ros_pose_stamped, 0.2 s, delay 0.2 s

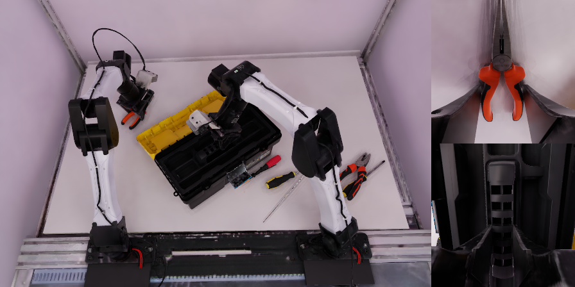R 275 11 147, -37 47 -80, 81 58 -3, 25. L 493 318 16, 19 -14 -97, -54 -84 1, 52. Camera -199 -9 956, 51 3 -86, -1 -100 -4
right_pose: {position: {x: 0.2753, y: 0.0105, z: 0.1469}, orientation: {x: -0.440, y: -0.842, z: -0.129, w: 0.285}}
right_gripper: {position: 0.0253}
left_pose: {position: {x: 0.4926, y: 0.3180, z: 0.0161}, orientation: {x: 0.952, y: -0.281, z: 0.113, w: 0.039}}
left_gripper: {position: 0.0518}

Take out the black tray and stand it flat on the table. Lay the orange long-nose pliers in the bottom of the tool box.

right_pose: {position: {x: 0.2737, y: 0.0129, z: 0.1610}, orientation: {x: -0.432, y: -0.845, z: -0.137, w: 0.285}}
right_gripper: {position: 0.0000}
left_pose: {position: {x: 0.4927, y: 0.3182, z: 0.0185}, orientation: {x: 0.952, y: -0.281, z: 0.113, w: 0.039}}
left_gripper: {position: 0.0114}
